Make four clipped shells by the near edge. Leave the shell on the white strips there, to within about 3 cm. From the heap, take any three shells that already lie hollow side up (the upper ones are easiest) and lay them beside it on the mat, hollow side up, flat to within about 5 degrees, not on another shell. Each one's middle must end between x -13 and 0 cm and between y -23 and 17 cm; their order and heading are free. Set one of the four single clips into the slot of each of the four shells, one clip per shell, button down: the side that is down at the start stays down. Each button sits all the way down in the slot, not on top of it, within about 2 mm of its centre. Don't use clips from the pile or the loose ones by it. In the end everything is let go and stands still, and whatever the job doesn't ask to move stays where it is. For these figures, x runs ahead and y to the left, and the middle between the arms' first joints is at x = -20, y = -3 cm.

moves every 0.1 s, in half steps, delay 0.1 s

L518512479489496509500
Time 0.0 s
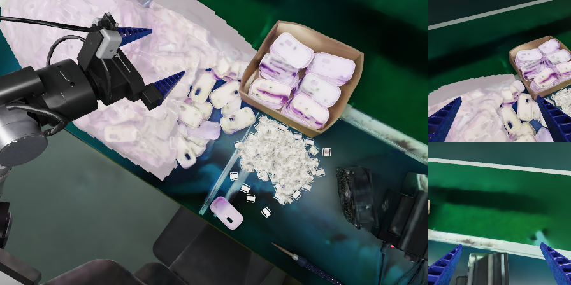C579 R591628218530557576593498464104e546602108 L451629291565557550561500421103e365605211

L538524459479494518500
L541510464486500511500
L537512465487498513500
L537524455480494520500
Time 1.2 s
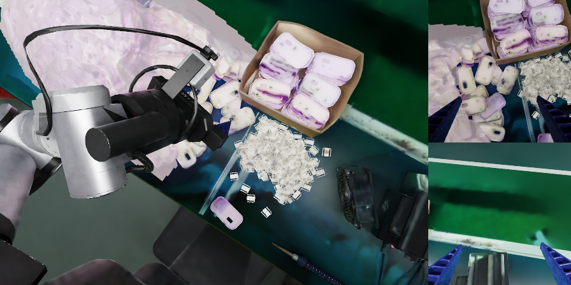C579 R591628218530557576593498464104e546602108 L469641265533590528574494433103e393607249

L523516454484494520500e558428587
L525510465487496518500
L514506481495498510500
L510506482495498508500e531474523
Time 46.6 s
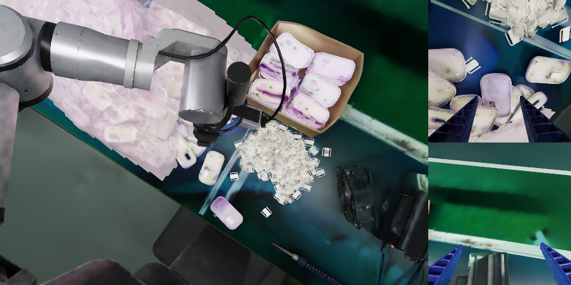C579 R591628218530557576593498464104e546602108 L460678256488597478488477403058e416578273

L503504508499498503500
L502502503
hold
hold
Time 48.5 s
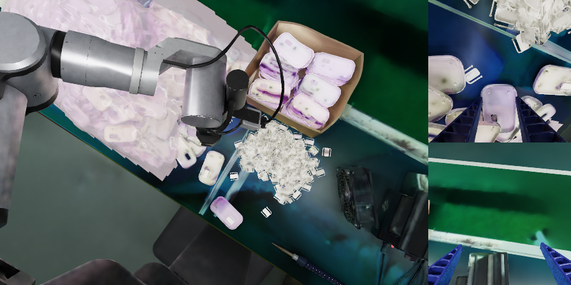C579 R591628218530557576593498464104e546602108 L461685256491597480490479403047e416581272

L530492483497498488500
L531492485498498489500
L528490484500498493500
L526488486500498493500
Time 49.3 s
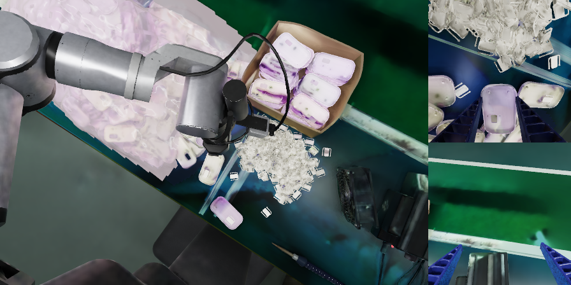C579 R591628218530557576593498464104e546602108 L468679250499598478490478403047e415580272

L508486502e499504498
L501496502e498508497
hold
L503498501
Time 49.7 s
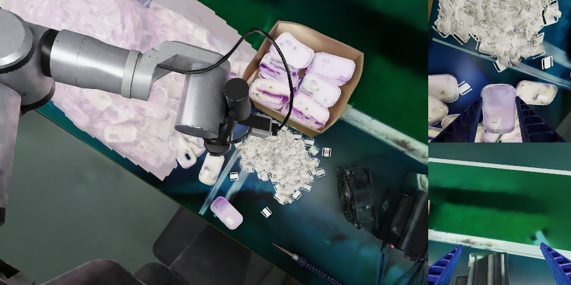C579 R591628218530557576593498464104e546602108 L469678250500598478490478403047e415579272

L503498501
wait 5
L506498494503484505500
L509496487507468507500
L518496472507466507500
L520498464507466507500
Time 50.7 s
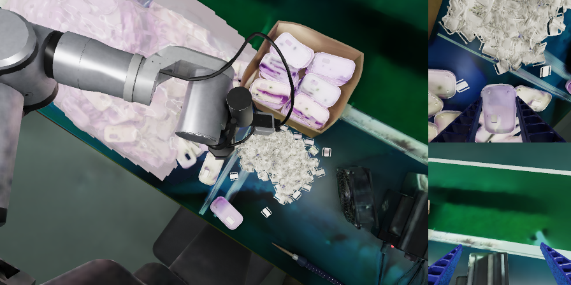C579 R591628218530557576593498464104e546602108 L471677248499598482511482402047e417580272

L522498457508466505500
L521500455506464506500
L524500452506464506500
L523500454508464505500
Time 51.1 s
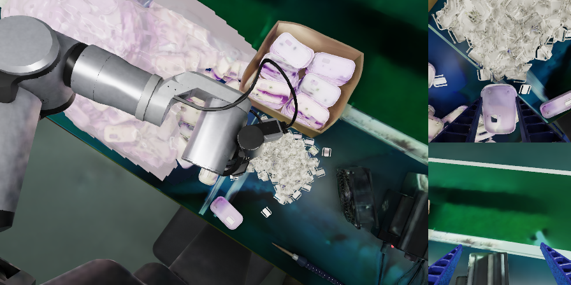C579 R591628218530557576593498464104e546602108 L476677240500599487536488407047e422583270

L523502454507466503500e528536480
L523506454507466503500e528540477
L523508450505464504500
L522508453507464503500
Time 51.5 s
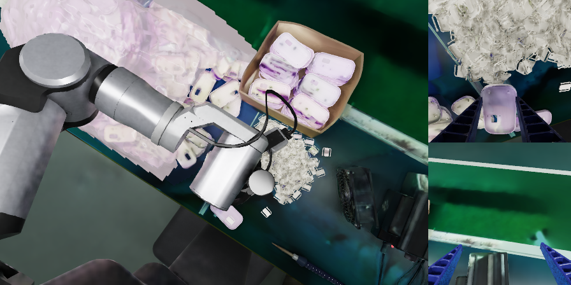C579 R591628218530557576593498464104e546602108 L482677229500600493563494422047e429591266

L521512458507464503500
L517516463504468502500
L510514475504478502500
L504516483504480502500
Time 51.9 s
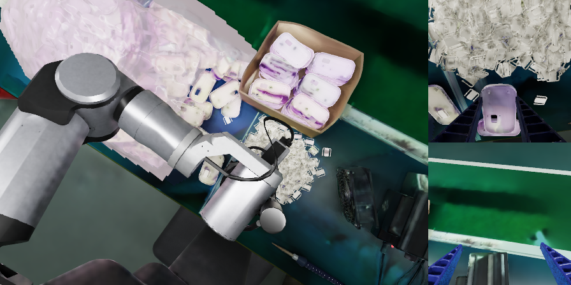C579 R591628218530557576593498464104e546602108 L486679222501600497578497438047e434595262

L502520489506478501500
L499520491504480502500
L497516492501486502500e496522483
L498514497501494502500e494518487
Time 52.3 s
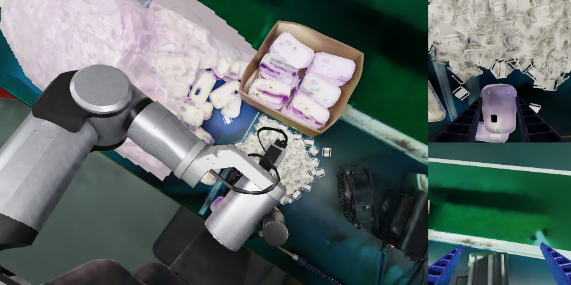C579 R591628218530557576593498464104e546602108 L487682220501600500586499450047e436599259

L498512497
L499512498
L497512499
L497510499
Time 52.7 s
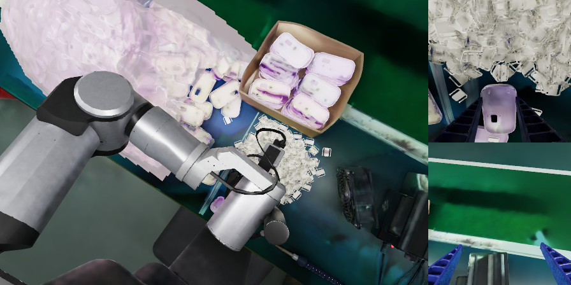C579 R591628218530557576593498464104e546602108 L487685220500600500587500451047e435601257

L497510499
L497508499
L496506498
L498504497
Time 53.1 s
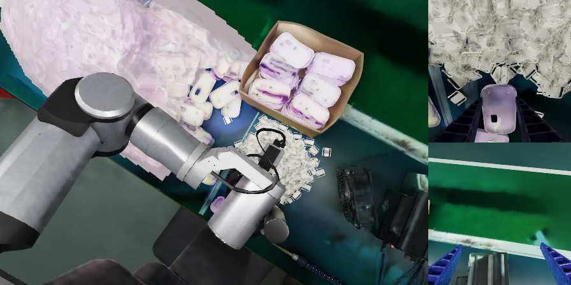C579 R591628218530557576593498464104e546602108 L487686220500600500587500451047e435602257

L498502497
L497502499
L497502499
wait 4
L500500500500498500514
L500500500500500500512
L500500500500500500506
